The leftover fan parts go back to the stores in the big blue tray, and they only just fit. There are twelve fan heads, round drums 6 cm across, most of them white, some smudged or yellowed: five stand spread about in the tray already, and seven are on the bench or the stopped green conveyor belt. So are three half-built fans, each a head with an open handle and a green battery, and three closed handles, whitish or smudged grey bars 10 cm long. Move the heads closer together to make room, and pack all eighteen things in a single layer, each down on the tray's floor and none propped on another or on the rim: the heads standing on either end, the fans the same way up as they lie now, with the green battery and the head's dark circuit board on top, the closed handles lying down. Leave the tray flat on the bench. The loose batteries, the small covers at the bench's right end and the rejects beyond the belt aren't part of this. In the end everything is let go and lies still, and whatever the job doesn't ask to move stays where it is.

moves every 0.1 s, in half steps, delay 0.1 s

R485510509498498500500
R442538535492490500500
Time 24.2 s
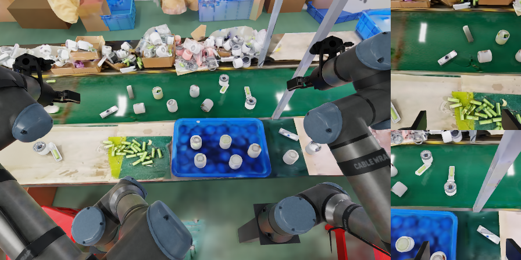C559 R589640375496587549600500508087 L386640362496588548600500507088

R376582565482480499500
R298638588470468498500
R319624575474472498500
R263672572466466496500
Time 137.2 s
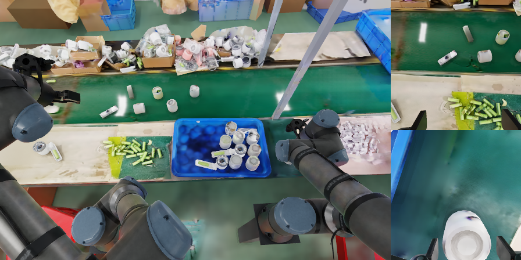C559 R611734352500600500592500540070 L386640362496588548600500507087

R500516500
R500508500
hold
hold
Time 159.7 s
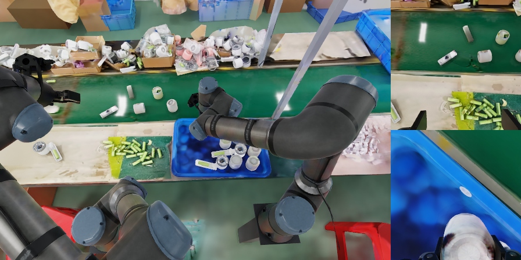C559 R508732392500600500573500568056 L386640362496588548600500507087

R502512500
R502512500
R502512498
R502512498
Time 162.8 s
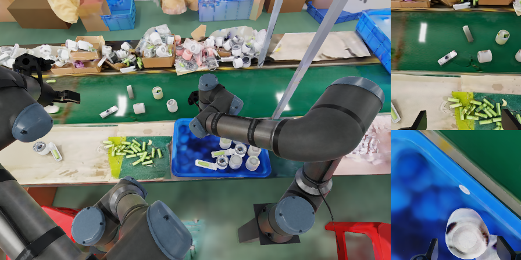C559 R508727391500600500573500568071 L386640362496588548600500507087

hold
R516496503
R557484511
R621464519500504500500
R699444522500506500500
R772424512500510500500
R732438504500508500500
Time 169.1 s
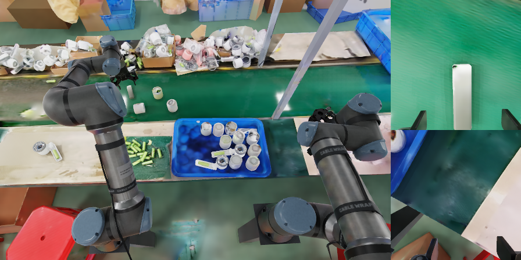C559 R622704346500600500583500555071 L393733464500600500594500535087

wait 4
L498506500
L498514502
L498520502
L496524502
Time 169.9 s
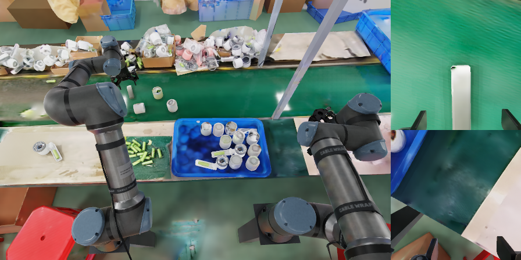C559 R622704346500600500583500555071 L393734465500600500594500535087

L496526502
L496526500
L496524500
L498522500
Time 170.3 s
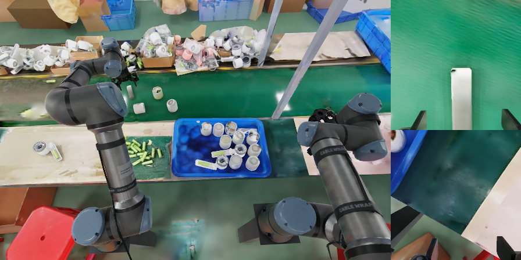C559 R622704346500600500583500555071 L392737465500600501594500535087

L498520500
L498518498
L498518498
L500516498
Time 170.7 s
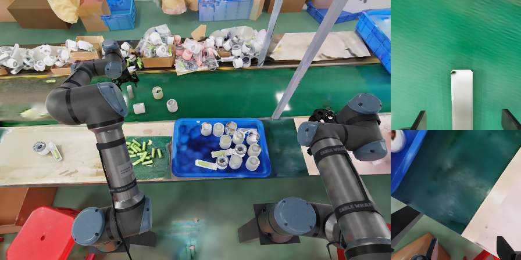C559 R622704346500600500583500555071 L392739465500600501594500535087

L500516498
L500514498
L500514498
L500512498
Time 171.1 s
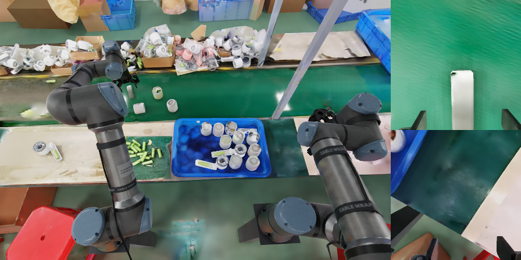C559 R622704346500600500583500555071 L392741465500600501594500535087

L500512498
L500512498
L500512498
L500512498
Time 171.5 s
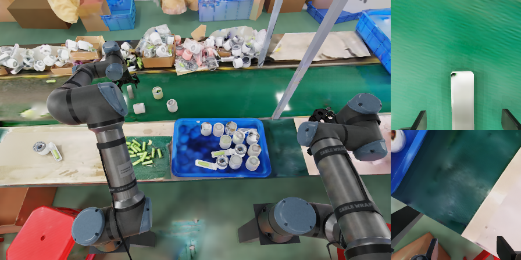C559 R622704346500600500583500555071 L392742465500600501594500535087

L500512498
L500512498
L500512498
L500510498
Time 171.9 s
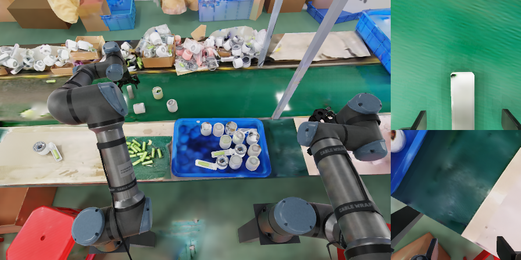C559 R622704346500600500583500555071 L392743465500600501594500535087

L500508496
L500506496
L500506496
L500504498
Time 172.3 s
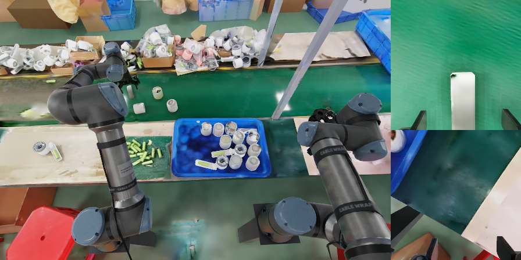C559 R622704346500600500583500555071 L392744465500600500594500535087

hold
hold
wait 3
L498498500500500500460
L498498500500500500460
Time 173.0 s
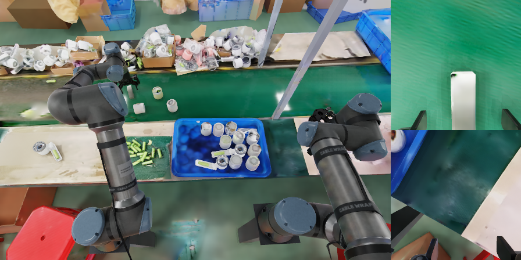C559 R622704346500600500583500555071 L392744465500600500594500535087

L500498500500500500460
hold
L500498500500500500460
L500496502500500500460
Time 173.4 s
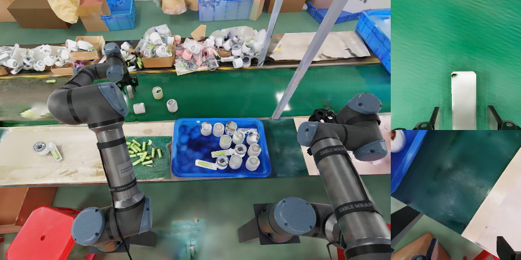C559 R622704346500600500583500555071 L392744465500600500594500535047

L500496502500500500463
L500496502500500500463
L500498500500500500473
L500498500500500500483
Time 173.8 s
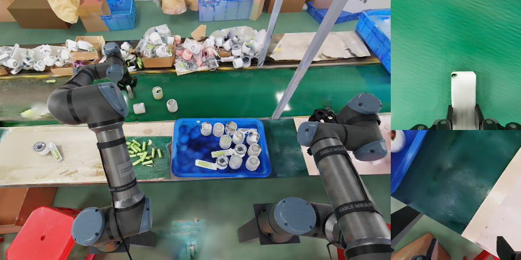C559 R622704346500600500583500555071 L392744465500600500594500535027

L500488500500500500483
L500476500500500500483
L500464500
L500454500
L500452500
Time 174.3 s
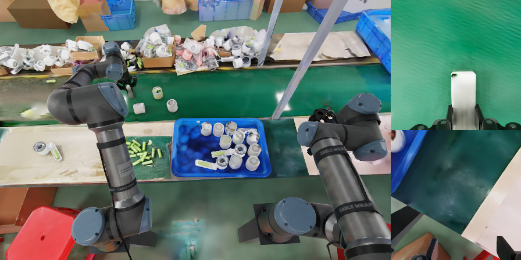C559 R622704346500600500583500555071 L392741465500600500594500535027

L500450500
L500450500
L500448502
L500448502
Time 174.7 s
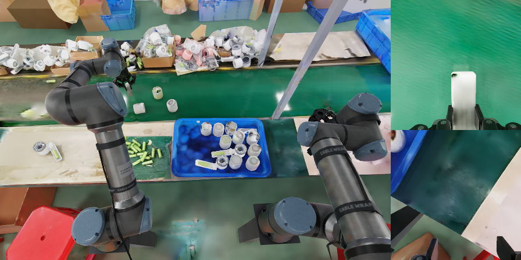C559 R622704346500600500583500555071 L392736465500600500594500535027

L500446502
L500458500
L500470500
L500482500
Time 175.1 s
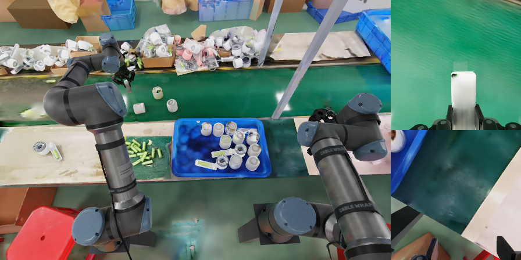C559 R622704346500600500583500555071 L392730465500600500594500535027

L500490500
L500494500
L500496500
hold
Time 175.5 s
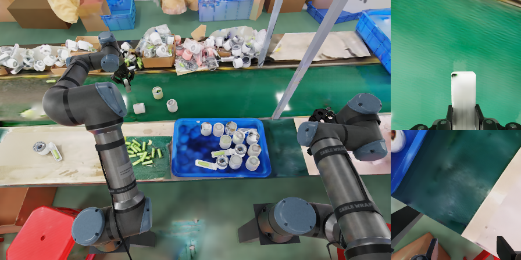C559 R622704346500600500583500555071 L392729465500600500594500535027

hold
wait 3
L524500495500504500490
L587496483500514500490
L683488457500532500490
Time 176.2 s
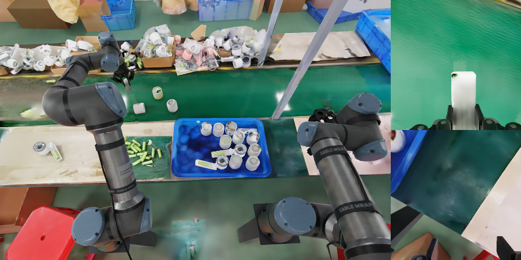C559 R622704346500600500583500555071 L393729465500600500594500535027

L789480417500552500490
L755482423500546500490
L694488437500534500490
L742486398500546500490
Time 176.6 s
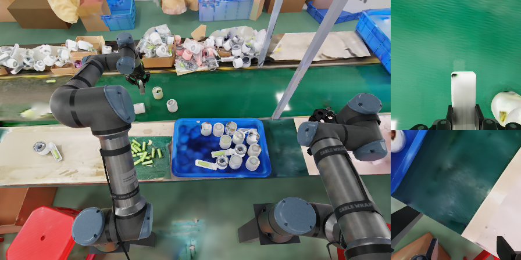C559 R622704346500600500583500555071 L422727457500600500598500518027

L685490417500536500490
L773486354500556500490
L718488377500544500490
L782486308500562500490
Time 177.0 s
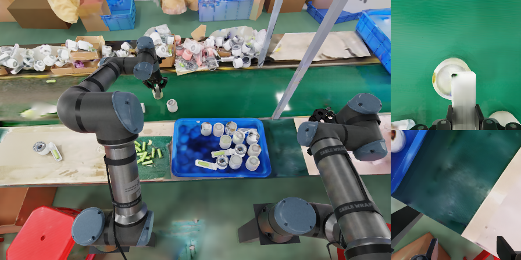C559 R622704346500600500583500555071 L449725445500600500600500500027

L718490345500548500490
L660492377500536500490
L695492321500548500490
L649494357500538500490
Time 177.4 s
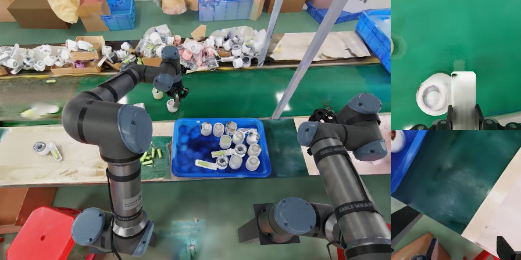C559 R622704346500600500583500555071 L474724427500600500598500481027

L695494281500556500490
L651496325500544500490
L670498270500556500490
L623500323500542500490
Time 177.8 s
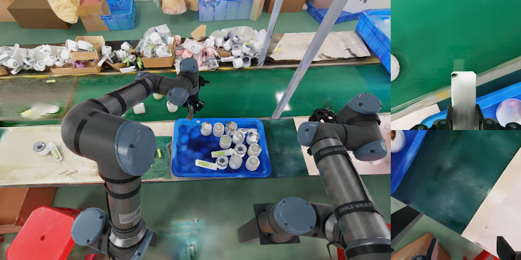C559 R622704346500600500583500555071 L495723405500600500592500461027

L627500291500548500490
L611502292500546500490
L591502317500540500490
L562502365500530500490
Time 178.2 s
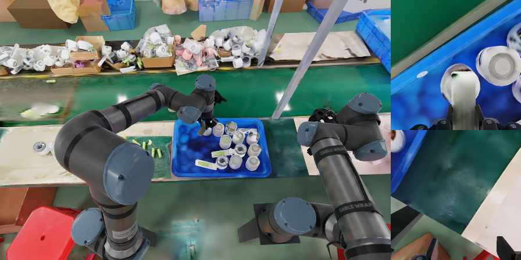C559 R622704346500600500583500555071 L510723381500600500583500444027

L537502416500518500490
L519502455500510500490
L509502477
L505502488
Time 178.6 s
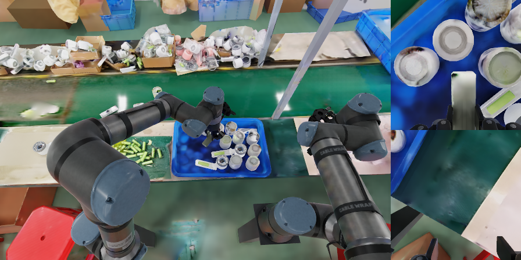C559 R622704346500600500583500555071 L514723371501600500579500438027

L502502494
hold
hold
hold
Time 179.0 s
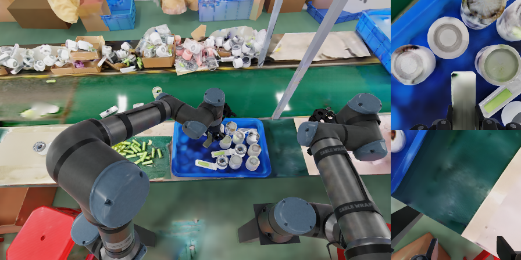C559 R622704346500600500583500555071 L514723370501600500578500438027

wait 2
L500512502
L500524502
L500536502
L500544500
L500546500
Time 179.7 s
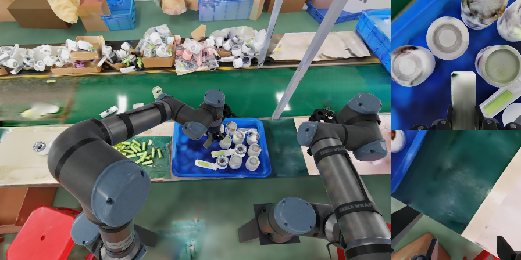C559 R622704346500600500583500555071 L515726370501600500578500438027

L500544500
L502542500
L500538500
L500536500
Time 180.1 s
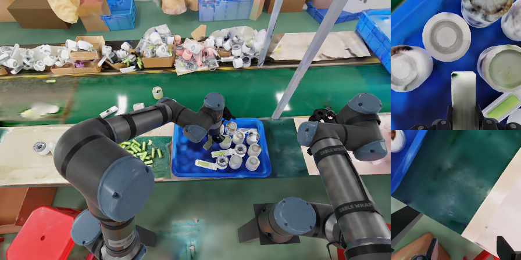C559 R622704346500600500583500555071 L515731370501600500578500438027

L500532498
L500530498
L500528498
L500526498
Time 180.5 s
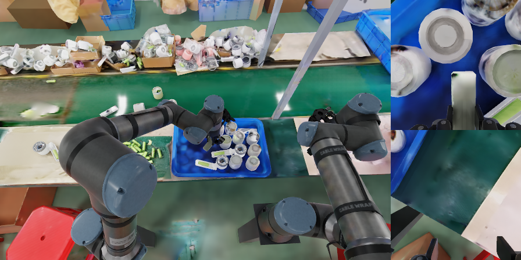C559 R622704346500600500583500555071 L515734370501600500578500438027

L500524498
L500520498
L500518500
L500518500
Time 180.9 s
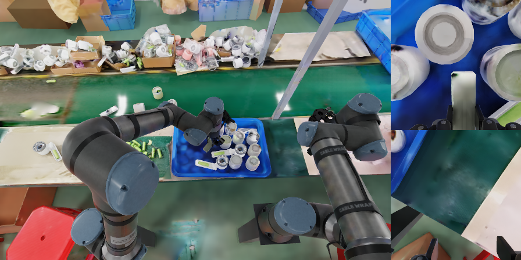C559 R622704346500600500583500555071 L515736370501600500578500438027

L500516500
L500516498
L500514498
L500514498
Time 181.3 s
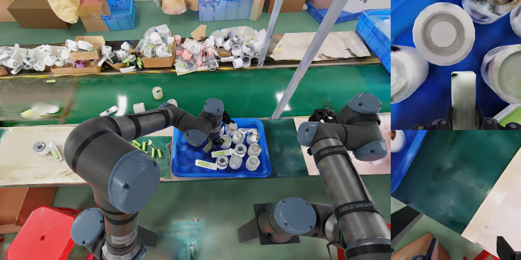C559 R622704346500600500583500555071 L515738370501600500578500438027

L500512498
L500512498
L498512500
L498512500
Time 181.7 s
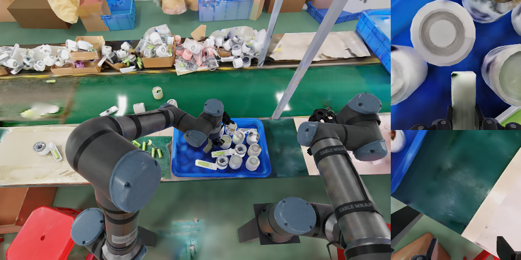C559 R622704346500600500583500555071 L515739370501600500578500438027

L498512500
L498512500
L500512500
L500512500
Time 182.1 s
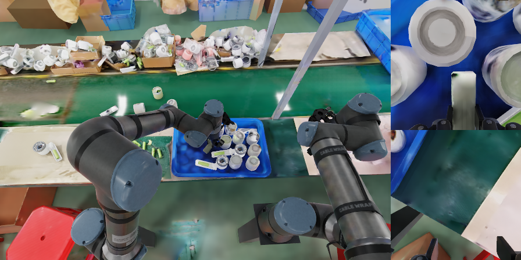C559 R622704346500600500583500555071 L515740370501600500578500438027

L500510500
L498508498
L498506498
L498504498
